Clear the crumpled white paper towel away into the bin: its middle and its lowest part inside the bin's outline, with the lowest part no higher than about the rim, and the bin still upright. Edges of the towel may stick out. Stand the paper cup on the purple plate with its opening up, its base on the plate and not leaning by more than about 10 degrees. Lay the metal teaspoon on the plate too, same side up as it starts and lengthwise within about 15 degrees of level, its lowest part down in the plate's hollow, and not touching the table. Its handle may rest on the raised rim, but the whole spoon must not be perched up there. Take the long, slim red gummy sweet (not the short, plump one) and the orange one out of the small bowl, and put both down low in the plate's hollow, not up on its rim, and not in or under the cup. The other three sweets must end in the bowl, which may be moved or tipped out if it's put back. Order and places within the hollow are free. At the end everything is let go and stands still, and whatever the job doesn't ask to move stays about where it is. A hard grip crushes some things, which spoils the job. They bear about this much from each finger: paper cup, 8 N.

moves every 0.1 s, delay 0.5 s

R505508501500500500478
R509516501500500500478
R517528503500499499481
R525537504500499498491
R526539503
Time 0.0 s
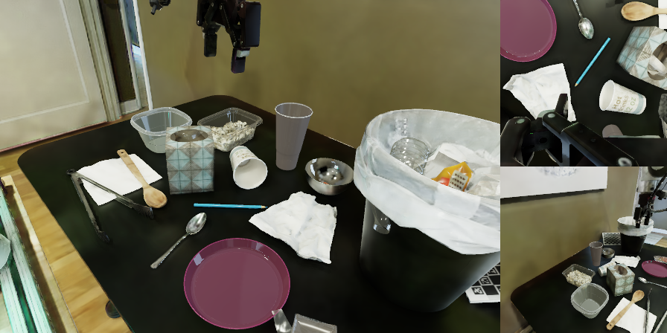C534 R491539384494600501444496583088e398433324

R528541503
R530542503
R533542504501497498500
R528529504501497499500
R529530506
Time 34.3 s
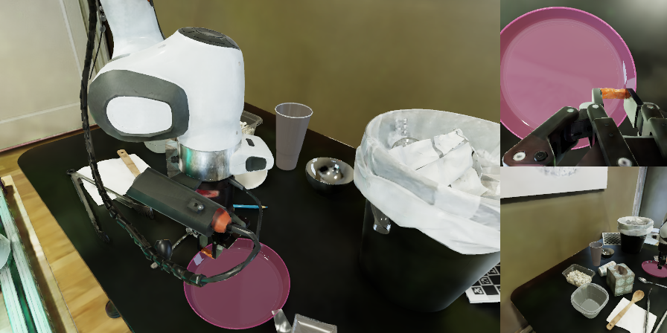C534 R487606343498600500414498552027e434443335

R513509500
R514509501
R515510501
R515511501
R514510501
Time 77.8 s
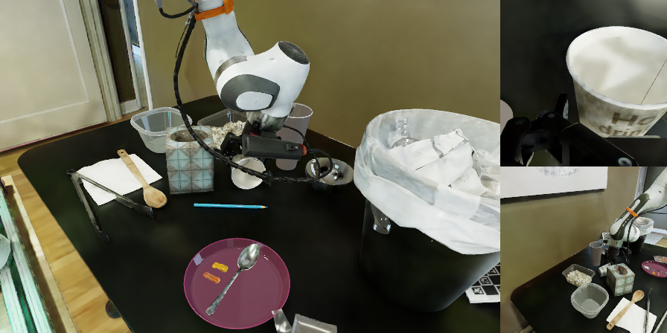C534 R501616425476593529404482477088e460471349

R498498499
R498498499
R499498498
R499498498
R499498498
R499498498
R499498498
R498498498
R498499498
R497499498
R497500498
R498500499
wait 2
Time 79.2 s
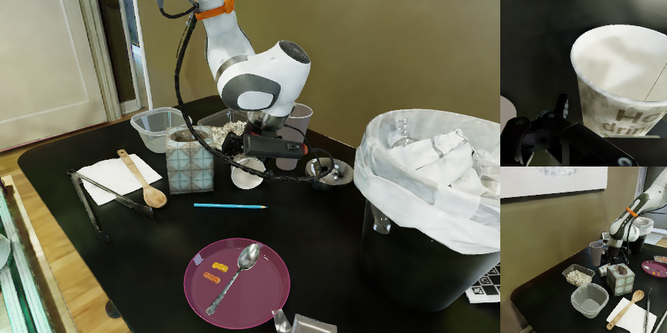C534 R502615426476593529404483477088e460471349

hold
hold
R501500499
R501500498
R501500498
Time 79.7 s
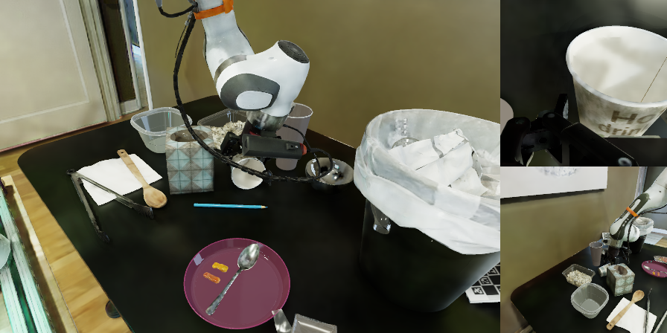C534 R501615425476593529404482477088e460471349

R501500498
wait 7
R499499500500499500489
R499499500500499500489
R499499500500499500492
hold
hold
hold
hold
hold
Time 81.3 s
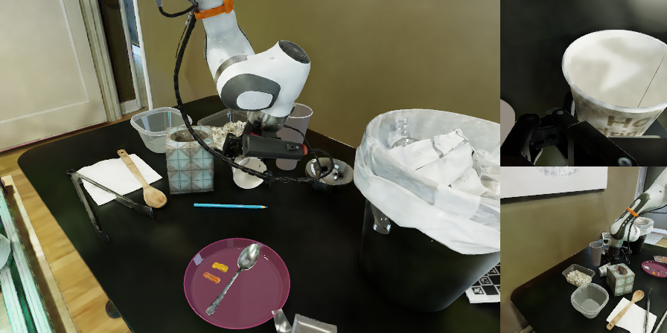C534 R502615425476593529404482477077e460471349

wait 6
R501493500
R502485499
R504474497
R505466495
R504466494
R502469494
R499480495
R497490498
R496497500
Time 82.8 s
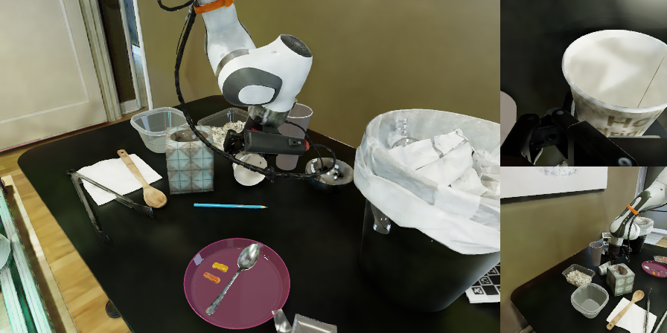C534 R502612424476593528405483476077e459468348

R497501501
R498501502
R499500502
R500500502
R500500502
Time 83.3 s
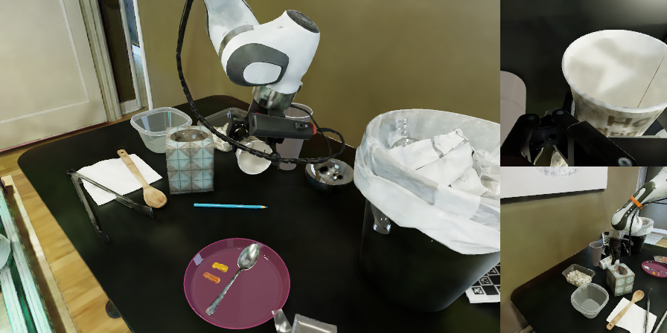C534 R504603422477593527405483475077e455463346

hold
hold
hold
hold
hold
